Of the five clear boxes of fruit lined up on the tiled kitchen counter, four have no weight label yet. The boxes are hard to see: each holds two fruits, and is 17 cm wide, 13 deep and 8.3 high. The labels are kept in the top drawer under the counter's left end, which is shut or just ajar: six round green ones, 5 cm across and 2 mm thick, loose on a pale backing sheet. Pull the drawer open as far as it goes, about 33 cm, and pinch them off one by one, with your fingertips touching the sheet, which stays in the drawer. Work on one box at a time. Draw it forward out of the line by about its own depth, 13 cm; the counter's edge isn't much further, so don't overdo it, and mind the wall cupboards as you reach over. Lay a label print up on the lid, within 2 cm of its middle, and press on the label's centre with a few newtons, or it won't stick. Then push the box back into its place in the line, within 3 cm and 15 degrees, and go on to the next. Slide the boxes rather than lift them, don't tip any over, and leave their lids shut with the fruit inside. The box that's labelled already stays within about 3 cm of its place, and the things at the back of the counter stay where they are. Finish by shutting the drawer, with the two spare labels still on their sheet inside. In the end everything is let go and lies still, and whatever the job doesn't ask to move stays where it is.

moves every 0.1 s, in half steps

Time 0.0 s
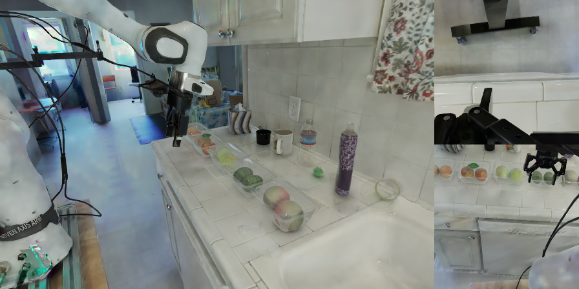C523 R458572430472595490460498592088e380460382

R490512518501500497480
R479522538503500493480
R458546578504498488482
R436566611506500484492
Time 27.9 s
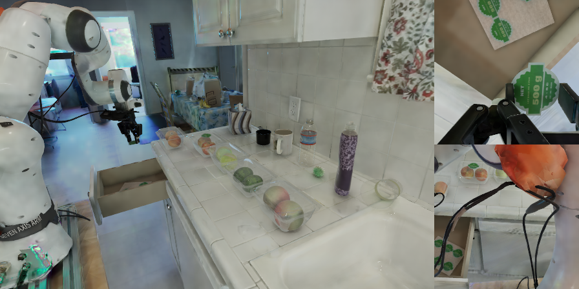C523 R390606536504600506412501547049e393483430

R624386522500580500490
R633404532498576504490
R643436543494570509490
R647462552492564513490
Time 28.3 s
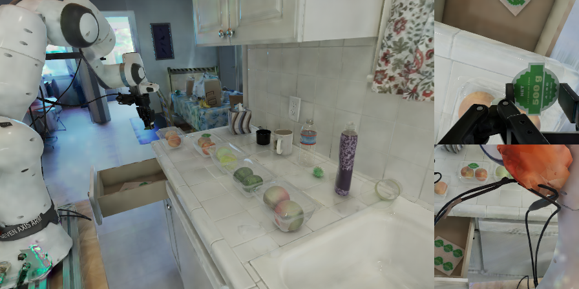C523 R412592542508600506434500575049e395482428

R634492556489556517490
R620512560490552518490
R586536551491540515490
R561550542493528514490
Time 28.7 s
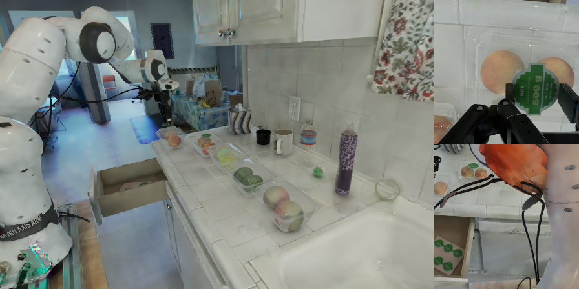C523 R432593549505600502452501588049e401492435

R527554527493518512490
R508552516495512510490
R496532505495508508490
R493512500497508507490
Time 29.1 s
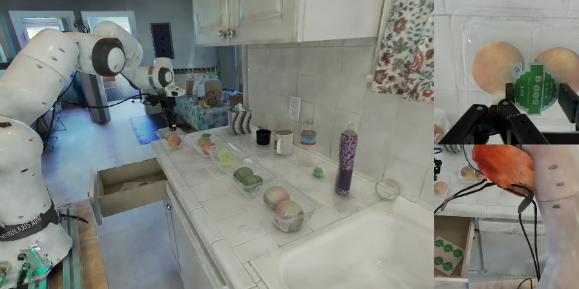C523 R435600552502600501456500590049e404500440

R491498497499506506490
R491500494496506505490
R491500494496506505490
R491500494496506505490
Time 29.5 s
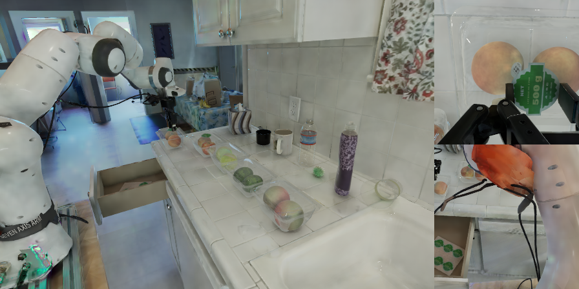C523 R435600553502600501457500590049e404501440

R491500494498506504490
R491500494498504504490
R492500495
R495498496
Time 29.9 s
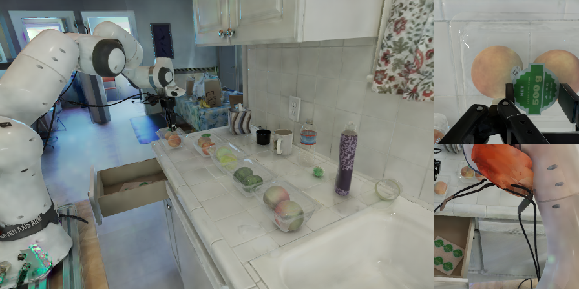C523 R434600552501600500458500591049e404501440

hold
hold
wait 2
R502504499
R502510499
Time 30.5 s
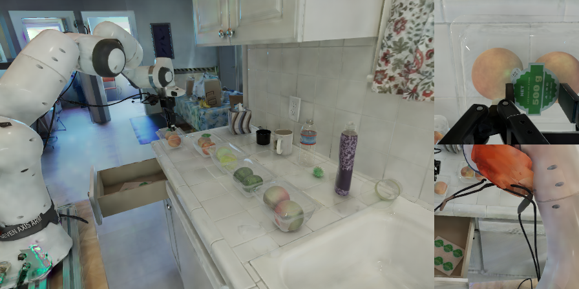C523 R434600552500600499459501591049e404501440

R502508499500500500514
R502506499500500500512
R502490499500500500512
R502472499500500500507
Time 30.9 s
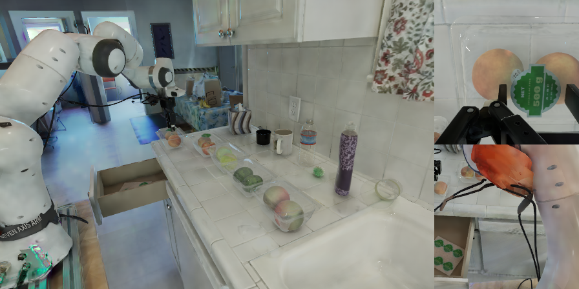C523 R434600552500600499459501591061e404501440

R502462499
R501458497
R499464496502498499460
R498474494502498499460
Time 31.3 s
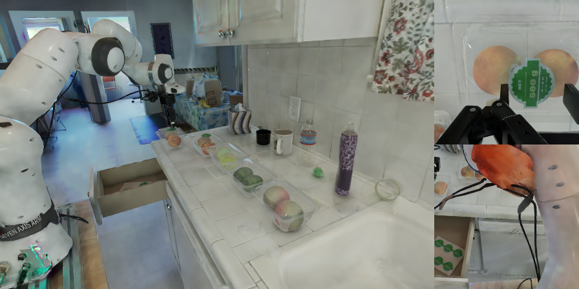C523 R434596553500600499459501591053e404500440

R498484494502498499460
R499492491500498500460
R499502491500498500461
R499508491500498500471
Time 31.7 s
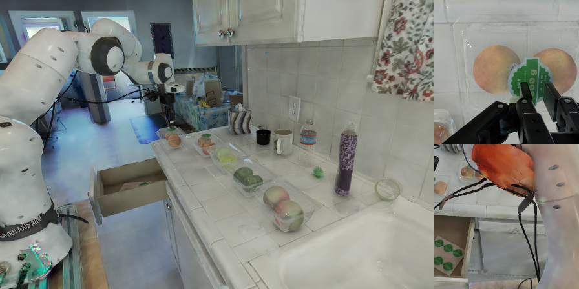C523 R434596553500600499459501591015e403500440

R500520493500498500480
R500528493500498500490
R501534494
R503534498
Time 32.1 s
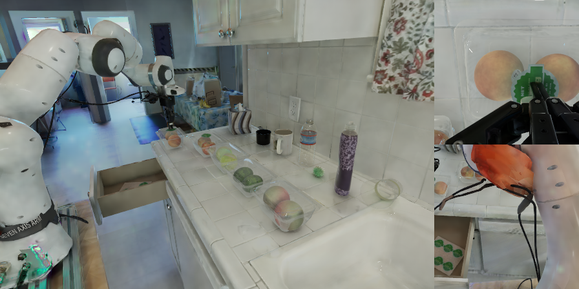C523 R433599552499600498459502591000e404501440

R506524501
R506518501
R506518501
R506518501
R506518501
R506518501
R506518501
R506518501
R503496501
R499476498
R486462493505498497540
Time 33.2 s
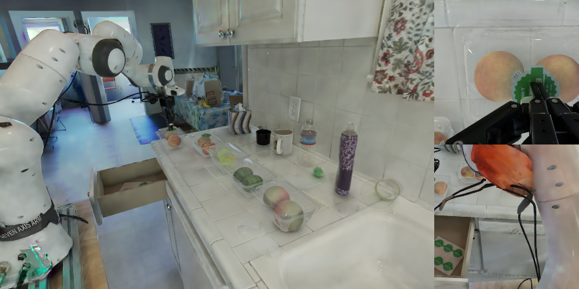C523 R433599552499600498459502591000e404501441

R474450486503498498540
R438456467503498498540
R406468447502498499540
R388486435502498499540
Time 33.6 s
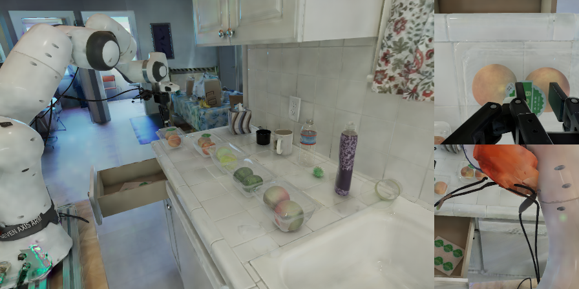C523 R427594551499600498458501591030e401496438

R384498428503498498538
R407522434503498498528
R430544441503498498519
R462568456503500498511
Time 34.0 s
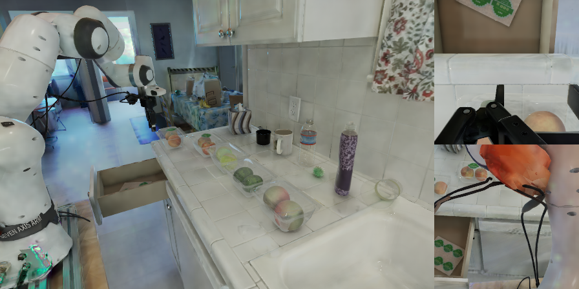C523 R410598543499600498458502591067e396488434

R480586470
R499580484505498497500
R511572495505498497500
R526548507506498494500
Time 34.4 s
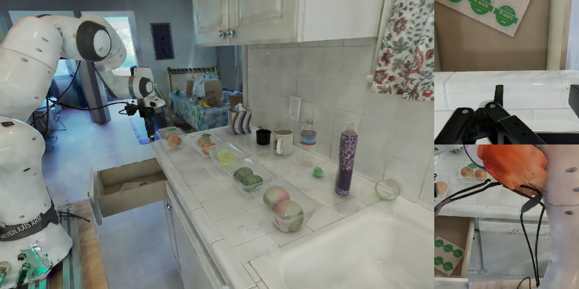C523 R409610540497600497459501591068e397490435

R536526515506496494500
R544508524506496494500
R550498529506494494500
R566496536506492494500
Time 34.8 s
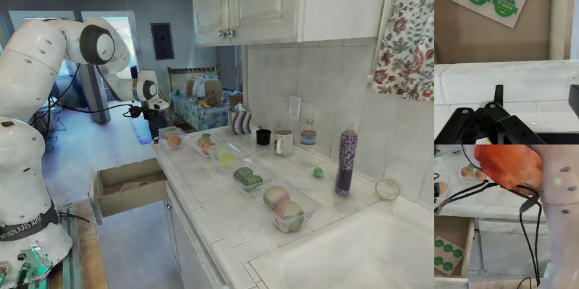C523 R413612542498600498461501592068e398492437

R581500540504492495500
R596502545501492494500
R608504549501492494500
R613506553502492496500
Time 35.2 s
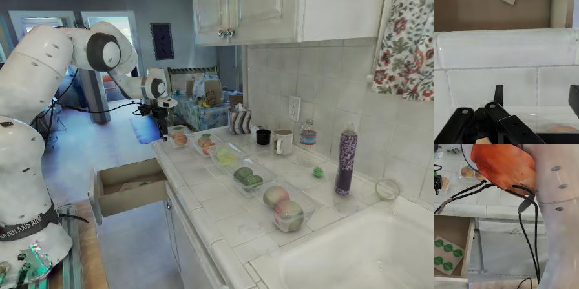C523 R425611547498600499460501592068e402498440

R614506554502492496500
R612506554502494496500
R609506553502494496500
R591506548502494496500
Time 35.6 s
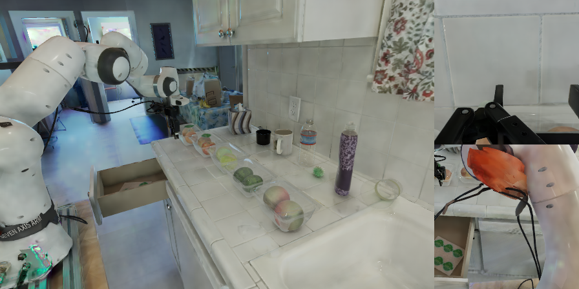C523 R438611553498600499460501592068e406508443

R577508541502494496500
R555508529502494496500
R539506520502494496500
R512490507501494494500
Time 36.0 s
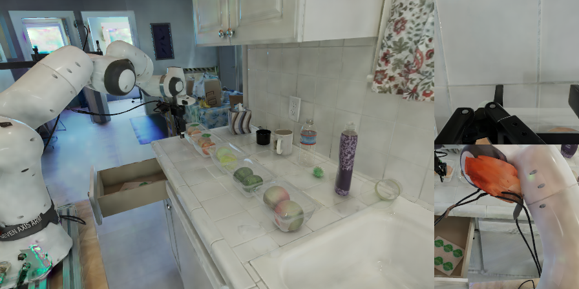C523 R444612556498600499460500592068e407515446

R490472495501494494500
R482442490501494494500
R480414484501494494500
R491388475499496496500
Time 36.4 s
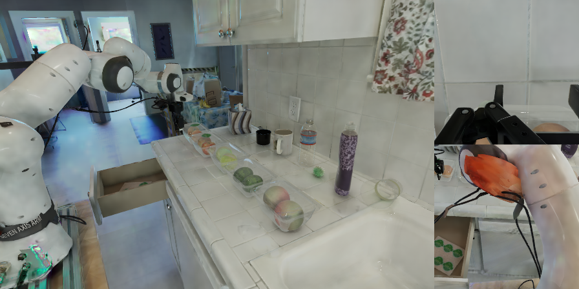C523 R441606557499600500458499591068e406512445

R501376466
R525392443500498493500
R541416423502498492500
R568450384504498488500
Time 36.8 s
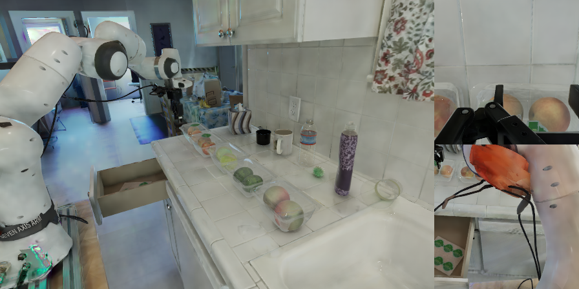C523 R445590553502600501459500591068e406502440

R589472355506498484500
R604486334507496481500
R606490318507494478500
R603490313506494477500
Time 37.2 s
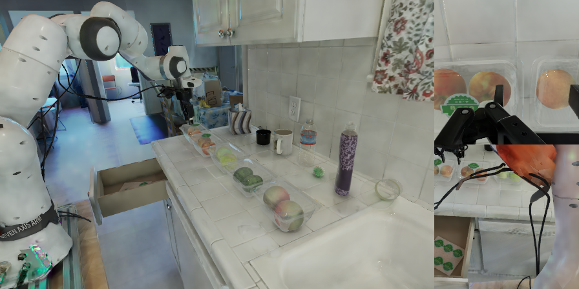C523 R462588535507600504461499592068e408488427

R598488314507492474500
R595486316507492474500
R593484320507490474500
R590484324507490474500
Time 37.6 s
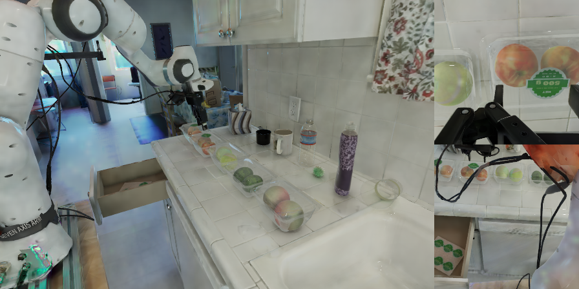C523 R478588514516598508462499593068e407479416

R590484327507490474500
R583484338506490477500
R575486351506490477500
R552486385504490481500
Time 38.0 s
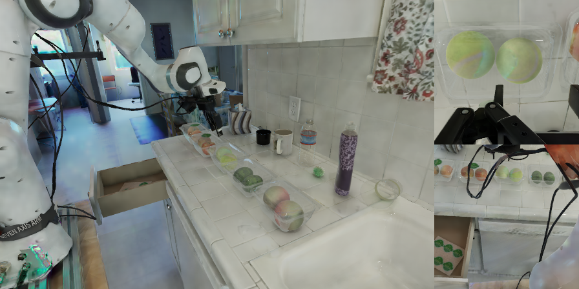C523 R496587488526596512463499593068e406473405

R532488414503490483500
R509488451501490487500
R495490477501488490500
R488490489500488493500
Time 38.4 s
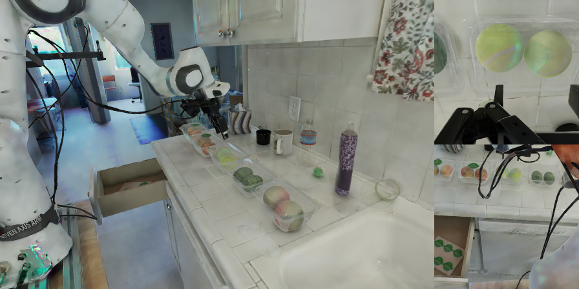C523 R500586481529595513463499593068e405471402

R490490492500490493500
R490490492500490493500
R491492494500490493500
R490492492498492494500
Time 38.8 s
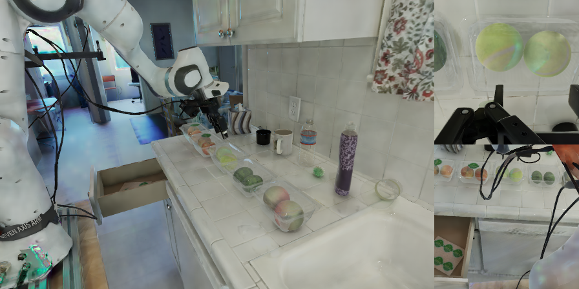C523 R499586480530594514460499592068e404470401

R493494493499494496500
R497496495
hold
hold
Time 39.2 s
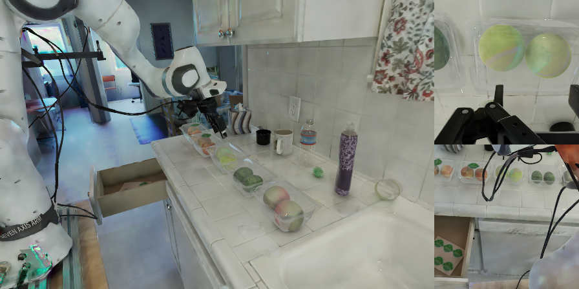C523 R498585479531594514458500591068e403469400

R502502503
R503502505
R503502505
R502502503
R502502503
R502502503
R504502502
R502502503
R502502503
R502502503
R502502503
R502502503
R504502502
R502500503
hold
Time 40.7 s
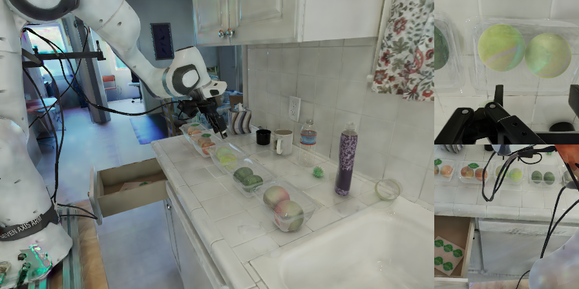C523 R498585479531594514458500591068e403470400

hold
hold
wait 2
R520506508
R541512519
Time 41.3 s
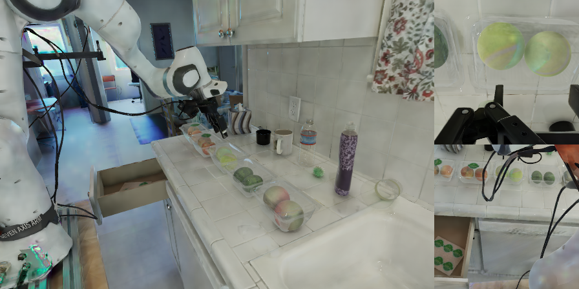C523 R499585480531594514458500591068e403470400

R583524539498504501500
R619536551
R635546557
R640554557497504502500
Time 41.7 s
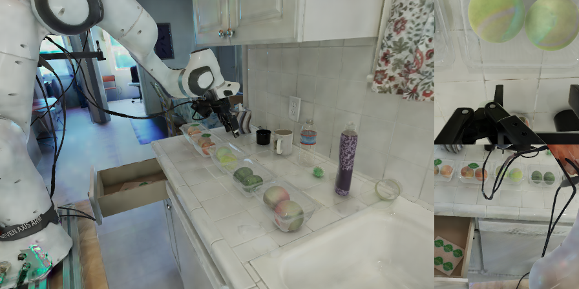C523 R510587486532594515460499592068e412476405

R614572547
R591584536
R557598522
R535602513
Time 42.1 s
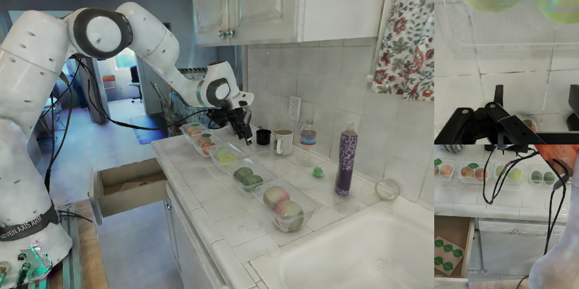C523 R524599492531594514462499593068e424489412

R515586505
R504566499
R488536493
R477514486
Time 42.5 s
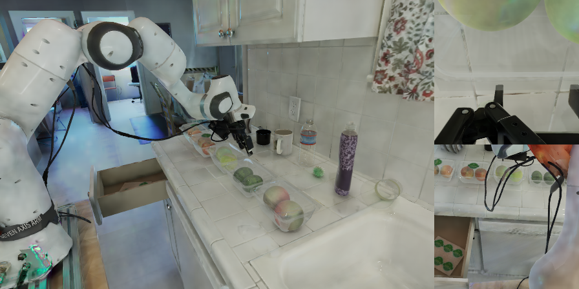C523 R524612492530594514461499592068e428496415

R464500481
R453494471
R429492458493500504500
R412488445491500508500
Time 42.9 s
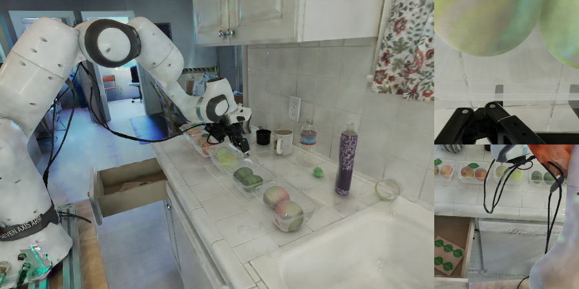C523 R520613491529595514460499592068e426494414

R396486436490500514500
R381488432489502517500
R373492430489502519500
R368492429490502521500
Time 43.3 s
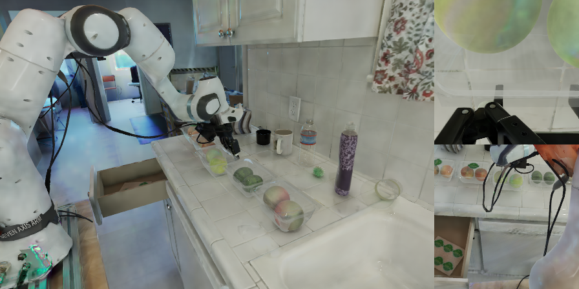C523 R508613486525596510460501591068e422487412

R370492429490502521500
R374490432491502523500
R393490439493502519500
R411488448494502516500
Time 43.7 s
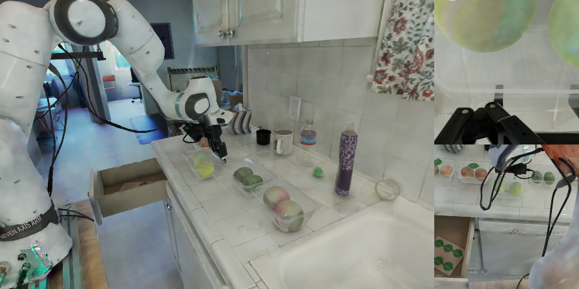C523 R495613480517598507460501592068e417481409

R437490458496502512500
R455490467497502509500
R480472480498500508500
R498456489497500507500
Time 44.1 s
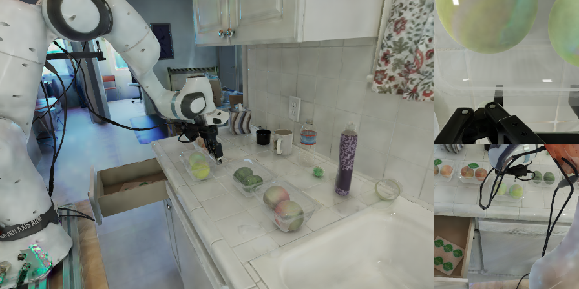C523 R491612478515599506461501592068e415479407

R503424493499500506500
R502398496
R483386497
R465384494499498506500
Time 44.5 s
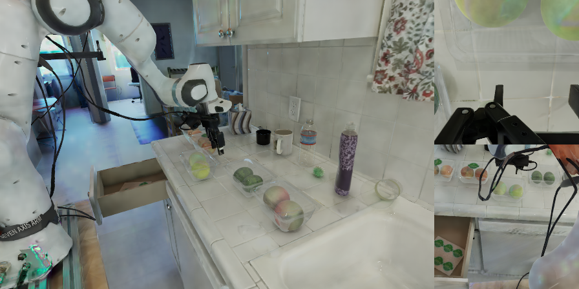C523 R494600479516599505462501592068e411476405

R426410500497492509500
R392436506496486512500
R351466516495480518500
R320484520493478519500
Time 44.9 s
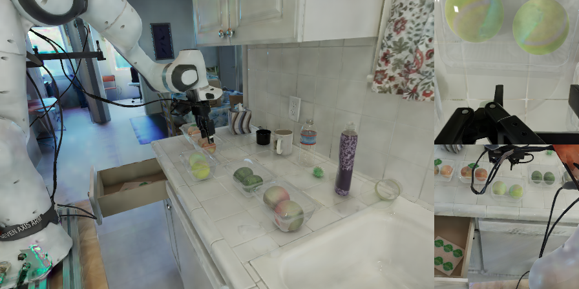C523 R481591483511599504456501590068e404471402

R302492527492476520500
R297494530490474518500
R302494536490464518500
R310494543488458518500
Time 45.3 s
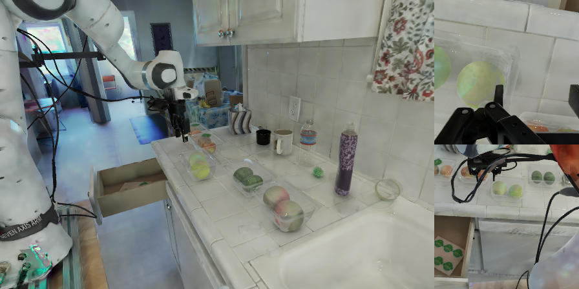C523 R453592492503600500443501582068e396468403

R321502552488446518500
R330508561487438516500
R333528559490436514500
R336546557492438513500
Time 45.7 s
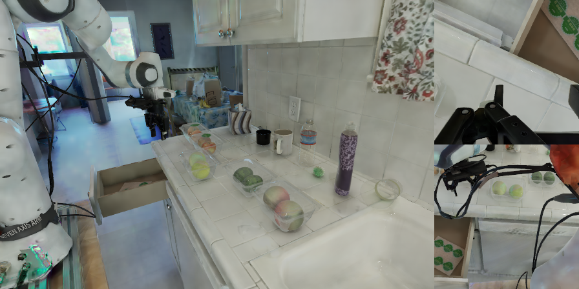C523 R426594502498600495421501562068e393469407

R340568545495444508500
R344580535501448502500
R348588527506452498500
R347594519508454497500
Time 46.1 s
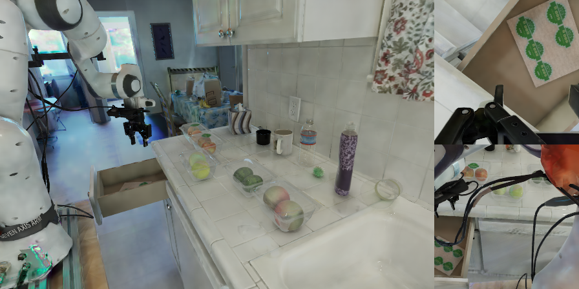C523 R401605509497600495408500539068e392472415

R352602511509454496500
R355608509511454495500
R377620506508460497500
R400630504504464499500
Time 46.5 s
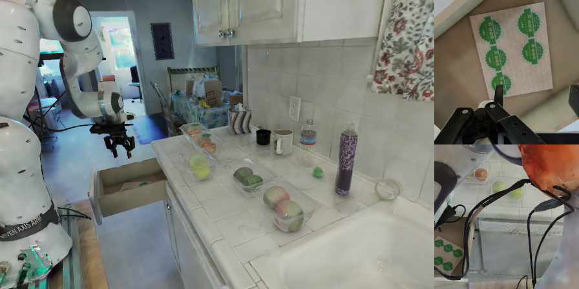C523 R380618511500600499402500519068e391477423

R445646500502468499500
R479658501502468499500
R499664506502476499500
R505664508500484500500
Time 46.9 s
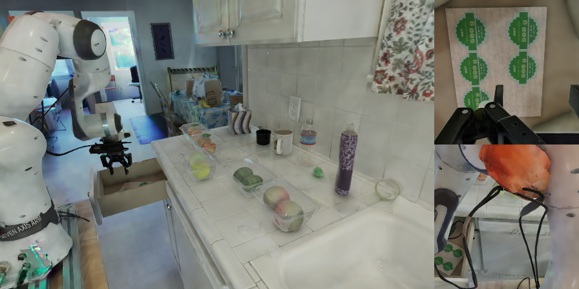C523 R373643509499600500400499501068e393490436

R505634508499492498500
R503604512e483576559
R503560512
R504526514
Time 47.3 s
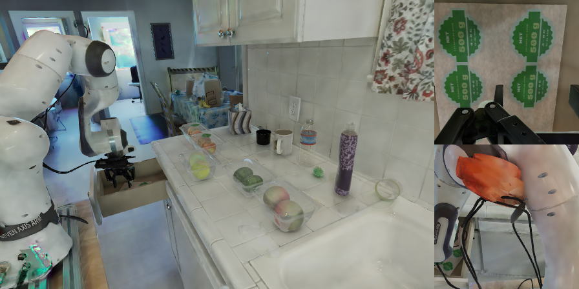C523 R373658510499600499400499499068e394501445

R505506511
R507496507
R508496502
R508498497
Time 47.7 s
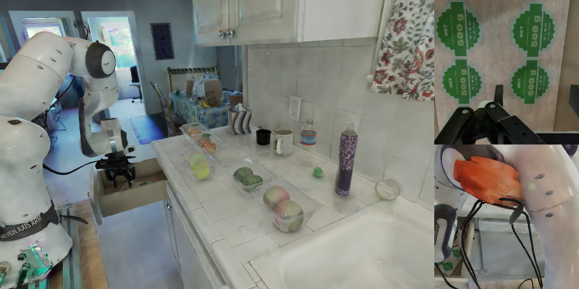C523 R373659511499600499400499499068e393502446

R505498497
R502496496
R501494497
R501494497
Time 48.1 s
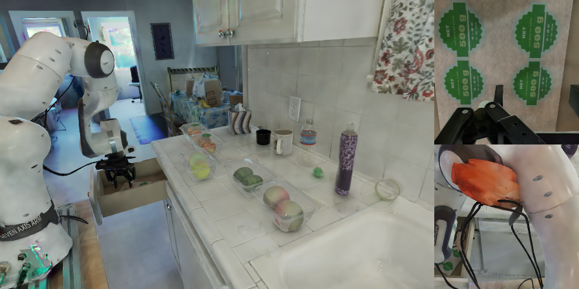C523 R373659511500600499400500499068e392502446

R501494497
R502494496
R501496494
R500498493
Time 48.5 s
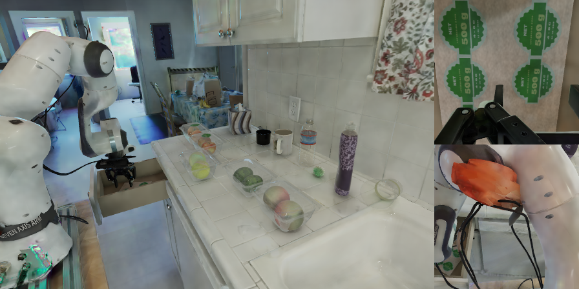C523 R374659511501600500400501499068e392502446

R498500494
R499500496
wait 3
R500514500
R500528500
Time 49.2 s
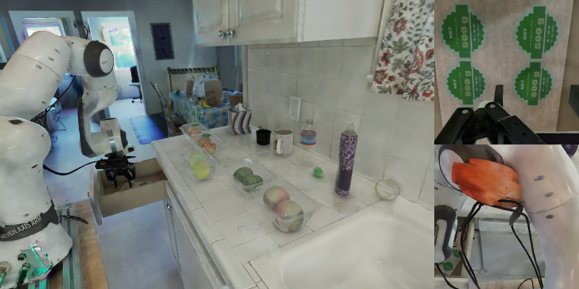C523 R374659510501600499400501499068e392502446

R498540501
R495550503
R493550504
R495548510
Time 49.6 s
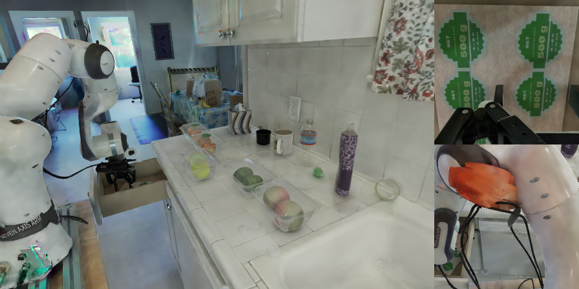C523 R374663509500600499400500499068e391504447

R495538515
R497530517
R497524517
R498522516
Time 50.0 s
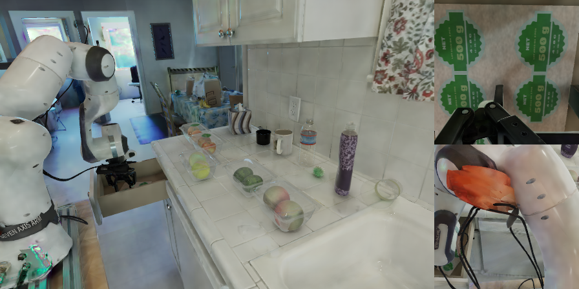C523 R374665509500600499400500499068e391506448

R498520516
R499518513
R498514508
R501508504
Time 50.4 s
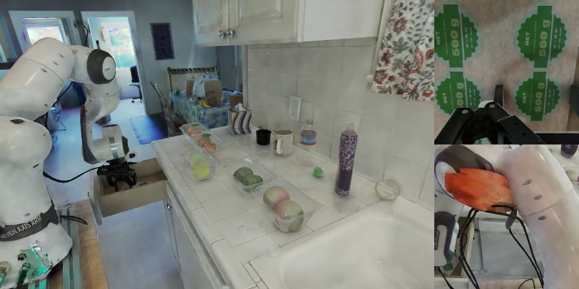C523 R373666510500600499400500500068e391508449

R501504502
R501504502
R502504499
R502504499
